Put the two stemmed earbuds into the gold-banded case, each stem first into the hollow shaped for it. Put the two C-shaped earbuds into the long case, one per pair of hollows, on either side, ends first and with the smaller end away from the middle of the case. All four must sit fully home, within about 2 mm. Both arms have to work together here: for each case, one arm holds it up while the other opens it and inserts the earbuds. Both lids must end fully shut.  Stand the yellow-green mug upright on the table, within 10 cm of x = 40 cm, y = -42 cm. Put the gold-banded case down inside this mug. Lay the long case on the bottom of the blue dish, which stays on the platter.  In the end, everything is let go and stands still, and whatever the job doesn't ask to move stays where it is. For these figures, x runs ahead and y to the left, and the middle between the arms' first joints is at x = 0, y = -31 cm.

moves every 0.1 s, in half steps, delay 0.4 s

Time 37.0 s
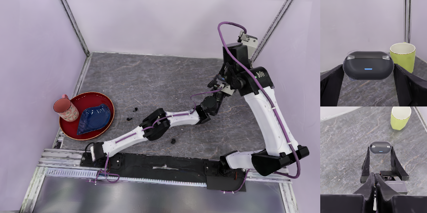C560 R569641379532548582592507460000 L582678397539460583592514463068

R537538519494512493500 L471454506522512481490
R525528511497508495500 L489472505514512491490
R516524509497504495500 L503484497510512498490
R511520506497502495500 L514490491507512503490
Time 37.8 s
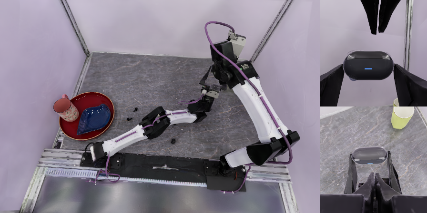C560 R567647386537550579590502457000 L569659394524426562591496460068

R506510501 L513494495503506505490
R504504501 L510496498
L506498501
L502494502
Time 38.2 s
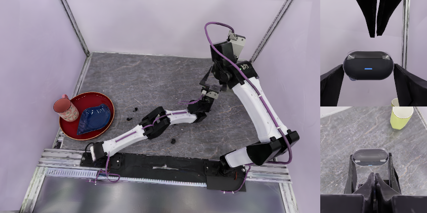C560 R568649386537550578590501456000 L570659393526425561591497458068

L498490502
L496488501
L494488501
L494486499
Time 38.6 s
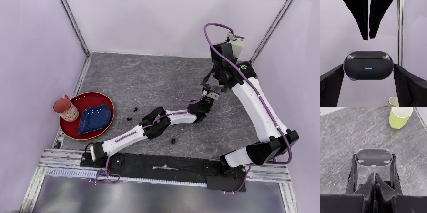C560 R568650386538550578590500456000 L572660392529425559589500455068

L494486499
L494486499
L494488499
L494490499
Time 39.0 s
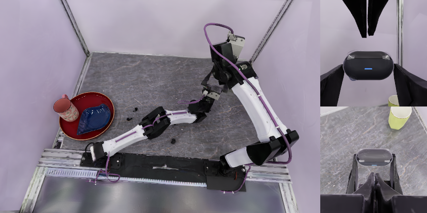C560 R569649386538550578590500456000 L573660392530425559589501455068

L494494501
L496498501
hold
L498504502
L498504502
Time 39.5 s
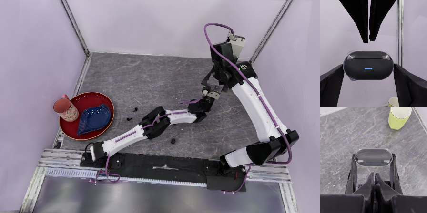C560 R569649386538550578590500456000 L572659392530425559589500455068

L498504502
R510512516500502502500 L498504502
R518524535 L498502502
R519526541 L498504500
R507524541
R494516536503492503500
R491510533503492505500
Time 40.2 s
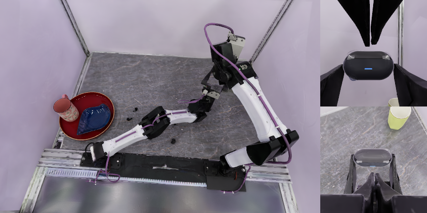C560 R570650387540550577589500455000 L572658392529425559589500455068

R489504525503492505500
R490504521501494504500
R492504518500494502500 L503500493
R492502518498494502500 L501500496
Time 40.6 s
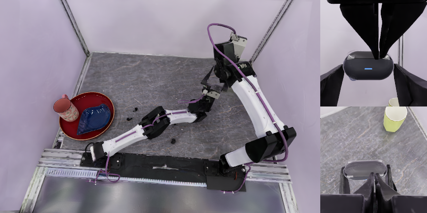C560 R574654391542550576588499452000 L572658393529425560590499456068

R494502520498494502500 L501498496
R496500521
R499498525 L501498494
R500496527 L498496492
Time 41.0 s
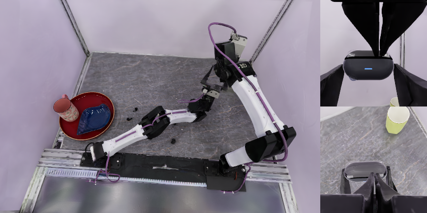C560 R574653392541549577588500453000 L571659393529426560590499456068

R500496527 L498494492
R500496527 L498494490
R500498527 L498494490
R499504525 L498494490
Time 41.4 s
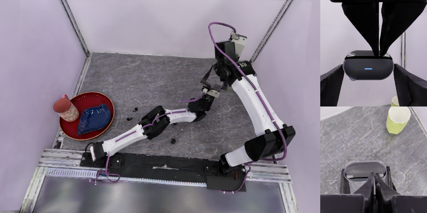C560 R574654394540549577589500454000 L572659394529426561590500457068

R490494510496494501500 L498494490
R481484496494492501500 L501498494
R474464483496492501500 L508508500
R470452476497492503500 L509510502
